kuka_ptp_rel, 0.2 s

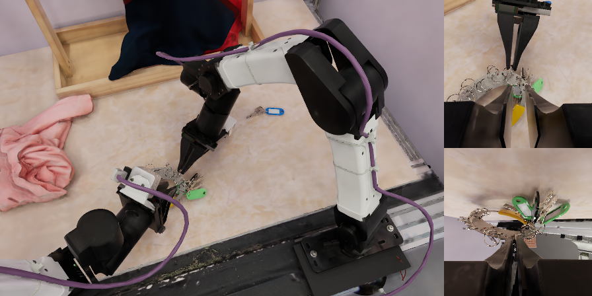R joints 29 114 75 -50 -35 78, 249 -23 61, -28 51 -81, -77 -63 -13, 6. L joints -65 83 9 64 -18 -3, 193 23 95, 68 -71 -16, -72 -69 0, 16. Camera -118 3 724, 50 -15 -85, -30 -95 -1

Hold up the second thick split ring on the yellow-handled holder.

R: PTP_REL {A1 -0.63, A2 3.76, A3 4.64, A4 -5.39, A5 -2.95, A6 -3.65}
R: GRIP(0.0)
L: PTP_REL {A1 0.40, A2 2.35, A3 -0.22, A4 3.63, A5 0.27, A6 0.46}
L: GRIP(16.5)
